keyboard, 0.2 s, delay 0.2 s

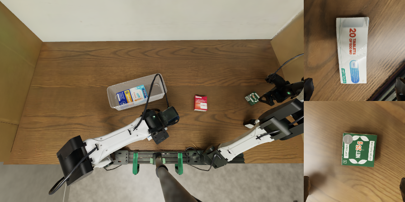R 599 720 270, -12 98 18, 84 0 54, 93. L 11 729 95, 7 100 5, 54 1 -84, 82. Camera 838, -1 95 32, 100 1 0

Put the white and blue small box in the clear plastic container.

R> s1 L> x1
